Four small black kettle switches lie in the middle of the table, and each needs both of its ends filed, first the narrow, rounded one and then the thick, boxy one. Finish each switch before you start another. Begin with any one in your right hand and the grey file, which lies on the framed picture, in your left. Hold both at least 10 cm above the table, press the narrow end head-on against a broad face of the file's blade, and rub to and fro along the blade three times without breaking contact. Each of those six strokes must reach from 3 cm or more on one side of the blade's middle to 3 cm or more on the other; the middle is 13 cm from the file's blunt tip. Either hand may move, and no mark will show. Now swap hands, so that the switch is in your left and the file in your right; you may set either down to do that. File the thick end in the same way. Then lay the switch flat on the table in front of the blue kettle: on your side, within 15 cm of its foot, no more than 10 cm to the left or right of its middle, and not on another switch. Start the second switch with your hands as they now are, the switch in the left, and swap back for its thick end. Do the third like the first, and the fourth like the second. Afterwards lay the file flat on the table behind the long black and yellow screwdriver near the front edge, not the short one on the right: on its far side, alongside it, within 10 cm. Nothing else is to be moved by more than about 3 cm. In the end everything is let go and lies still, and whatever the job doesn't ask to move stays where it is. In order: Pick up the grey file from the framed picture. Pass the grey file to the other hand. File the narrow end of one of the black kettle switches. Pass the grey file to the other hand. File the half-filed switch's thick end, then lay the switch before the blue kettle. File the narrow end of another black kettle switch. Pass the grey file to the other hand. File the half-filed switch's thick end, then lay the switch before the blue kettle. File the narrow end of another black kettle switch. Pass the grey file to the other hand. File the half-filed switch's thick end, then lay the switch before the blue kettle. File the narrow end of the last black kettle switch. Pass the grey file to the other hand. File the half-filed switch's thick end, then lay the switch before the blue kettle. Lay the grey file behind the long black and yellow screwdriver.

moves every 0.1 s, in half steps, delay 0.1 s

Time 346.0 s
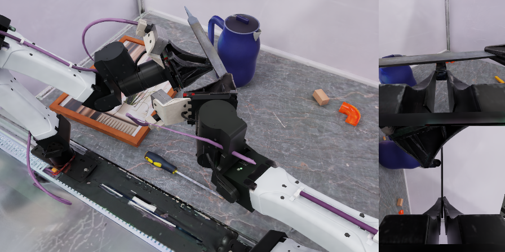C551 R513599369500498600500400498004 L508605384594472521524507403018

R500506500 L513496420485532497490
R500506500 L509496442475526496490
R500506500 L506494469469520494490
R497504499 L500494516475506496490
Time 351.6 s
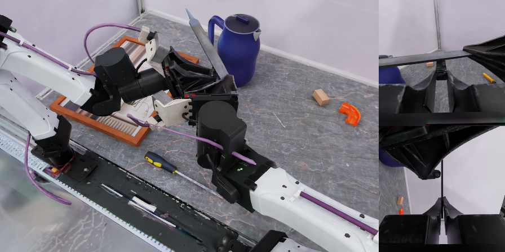C551 R514600369501499600499400499004 L509606377595473515517504402018

R496498500 L496490523477504492490
R497498502 L492490555484494493490
R497498502 L486492578490486494490
L485490577491482496490
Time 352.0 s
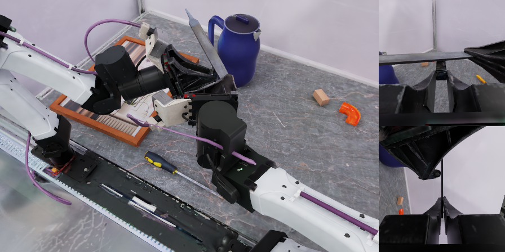C551 R513600369500499600499400499004 L509606380595473515515496401018

L483490576493480495490
L483490569494480494490
R503498498 L480490571494478494490
R503498498 L482488563496480493490
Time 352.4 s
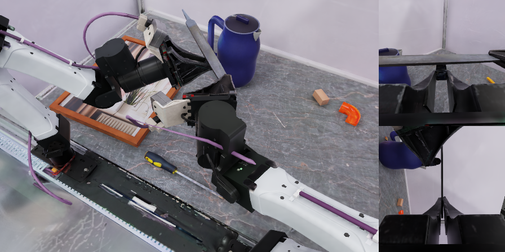C551 R513600369499499600499400499004 L507606390594473523523496403018

R504498500 L483490555500482496490
R503498498 L483490548501482497490
R503498498 L484490545503482498490
R503498498 L487492542503484498490
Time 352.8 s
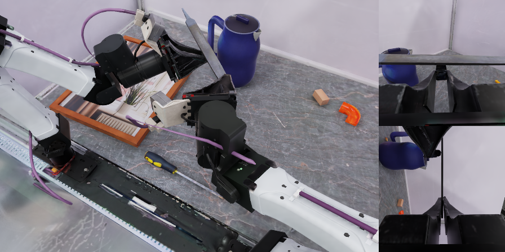C551 R512600369498499600499400499004 L505606396592473528528496404018

R503498498 L486492540505484497490
R503498498 L486490540505484497490
L486492537506484499490
L487492535506484499490
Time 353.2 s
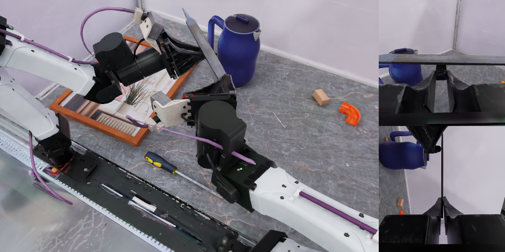C551 R513600369498499600499400499004 L504606399591473531532498405018

L487492535504486500490
L489492529503488498490
L489494526501488497490
L493494520501490497490
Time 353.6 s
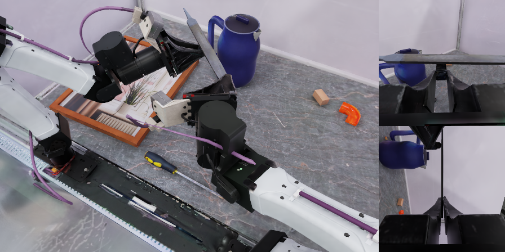C551 R513600369499499600499400499004 L504606401590473533534500406018

L495494519501490497490
L495494519501490497490
L495492519501492497490
L494494517501492497490
L495494516499492498490
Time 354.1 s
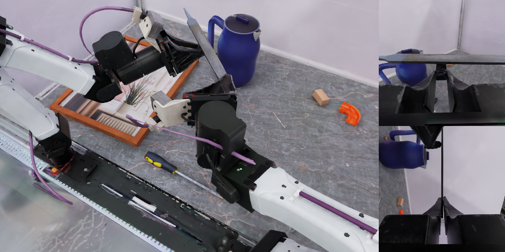C551 R513600369499499600499400499004 L503605401590472534535501406018

L497494511
L499496507
L500496504
hold
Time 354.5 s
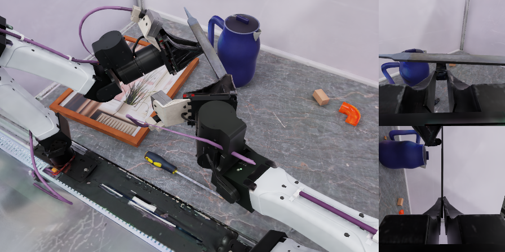C551 R513600369500499600499400499004 L503605403589472536538501408018

hold
hold
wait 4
R498482501 L501522497497502504490
R498462501 L501542497496502509490
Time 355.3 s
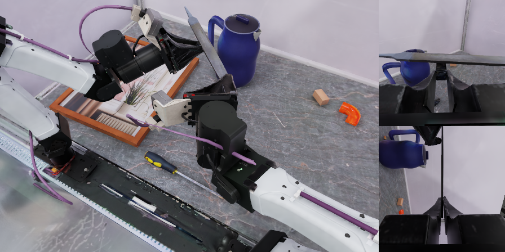C551 R513599369500499600500400499004 L503605404589472537539501408018

R500446500 L501572497495502519490
R502436499 L502604495491504530490
R505438497505500504497 L504620491490506535490
R534446491508502507497 L507636484491508550490
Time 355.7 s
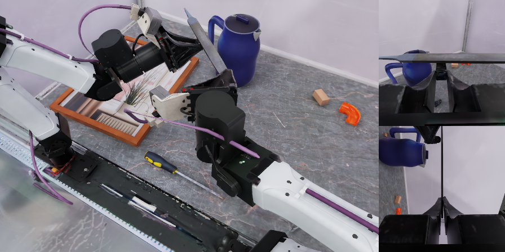C551 R513596369500503600495400503004 L502604405588471539541500409018

R565450485512506509497 L508646477494512563490
R564450483516506512497 L509642475494512563490
R574452482517506514497 L507632471494514563490
R571464484516504512497 L507612467496516559490
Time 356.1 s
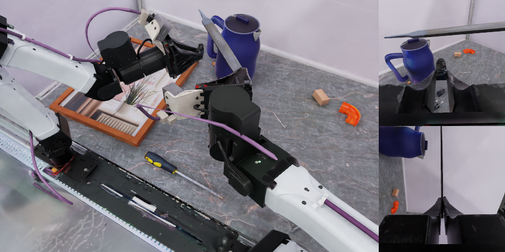C551 R521593367505504600495400505004 L503613406590485540541506409018

R576476485511502508497 L506602462496520559490
R558482489511500508497 L504594461496520550490
R552482487511498508497 L503600460494520551490
R550484491510494506497 L503608455494522556490
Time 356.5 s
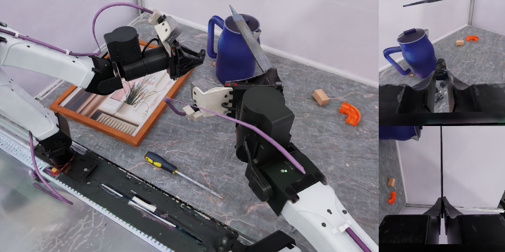C551 R535591364513504599496400504004 L504617407592498539539514409018

R562484488510494506497 L503608452494524558490
R566480486513498507497 L505612447493528566490
R549474489515494506497 L504624441492530573490
R512474500516486505497 L503638439492534580490
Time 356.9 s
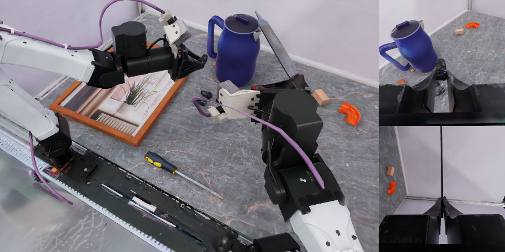C551 R548593361519506598498400506004 L505620406592511536534521408018

R489474509516484505497 L496636443490530569490
R480472509516484505497 L489644442490530572490
R483468507518488504497 L484642438489532575490
R487464505520490503497 L491636434488536577490
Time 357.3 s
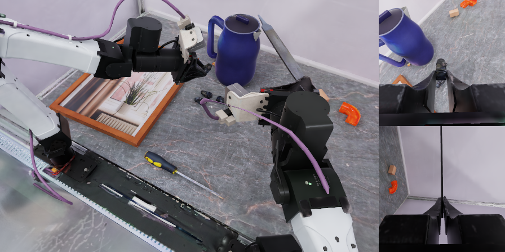C551 R550594361516508598498400508004 L507627404590531531522528407018

R491462505521492504497 L490636432489540579490
R493460504521494504497 L480642431486542581490
R497458502523498504497 L469630435485534568490
R500456500522500502497 L465626433483536569490
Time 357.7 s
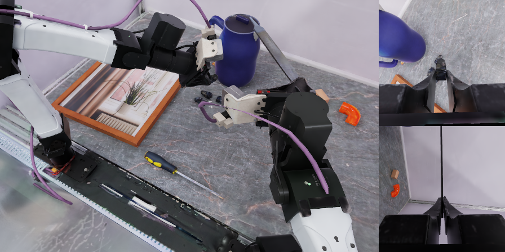C551 R548595362512508599499400508004 L511634402583552522505532406018

R503460498519502501497 L463622429483536569490
R503466498514502501497 L469622428481542572490
R503476498510502501497 L466628427478544576490
R503486498507502501497 L455632427476544577490
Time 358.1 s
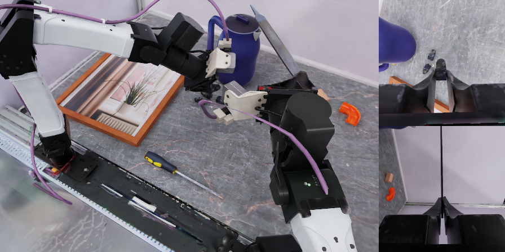C551 R548591362511501599500400501004 L513641400573567514489531406018

R502494499 L448624426475542575490
L443608426474538565490
R503504501 L440596428474534560490
R501506502 L440588433474530553490
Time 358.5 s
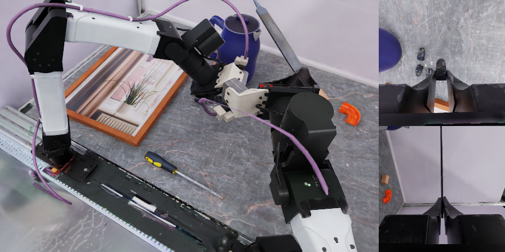C551 R548589362511498599500400498004 L514650398557582504471525407018

R500508500 L442582436475528550490
R501508502 L442580436474526549490
R500508500 L440576437473524547490
R500506500 L440574437475524546490
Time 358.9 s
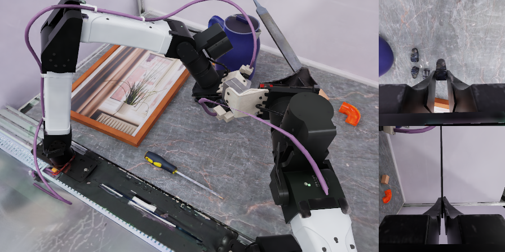C551 R548589362511498599500400498004 L514655398548588498462519410018

R500506500 L440572437473524547490
R500504500 L441566439475520541490
R500504500 L441560439475516537490
R500504500 L437554439475514534490
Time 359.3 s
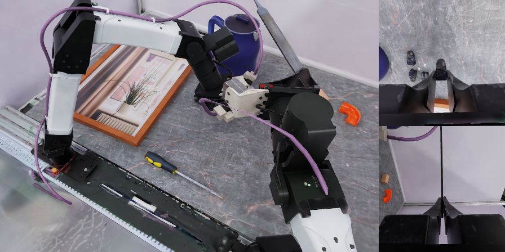C551 R548589361512498599500400498004 L514658397541591495456515412018

R500504500 L440550442476512531490
R500504500 L443548442478510530490
L446548443477510529490
L449544448481508527490
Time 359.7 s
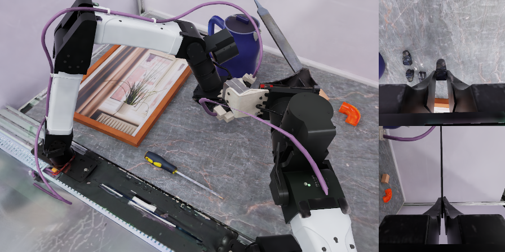C551 R548589361512498599500400498004 L512659396538592492454512412018

L452538455483508523490
L458528470487504518490
L465520483493502516490
L478510494496500509490
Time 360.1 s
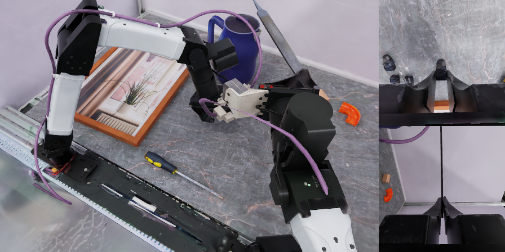C551 R548590361512499599500400499004 L508663390530594484450501413018

L490504499
L497502502
L502500503
L503498505
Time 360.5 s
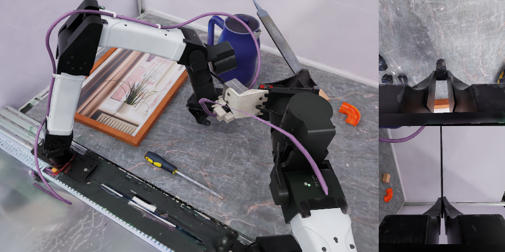C551 R548590361512499599500400499004 L506664389527595482450498414018

L503498505
L503498505
L503498505
L504498503
L504498503
L504498503
L502498503
L504498503
L504498503
L504498503
hold
L504506503
L504514503
L503526501
L500534500
L498536501
L501532502
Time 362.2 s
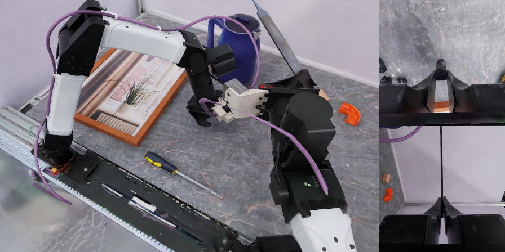C551 R548590361512499599500400499004 L506666389528594482450499414018

L501524502
L501522502
L501522502
L498526501
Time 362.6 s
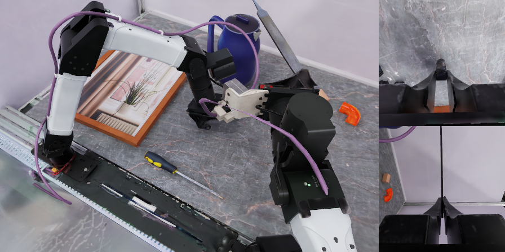C551 R548590361512499599500400499004 L506669389528594482450499414018

L498522501
L498516501
L500510500
L500508500
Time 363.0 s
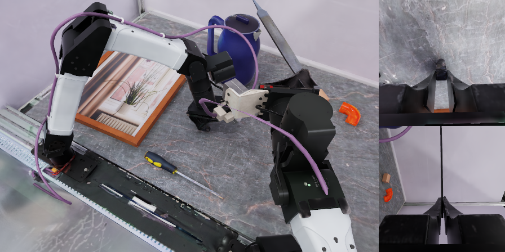C551 R548590361512499599500400499004 L506671389528594482450499414018

L498508501
L497508502
L496508500
L497506499
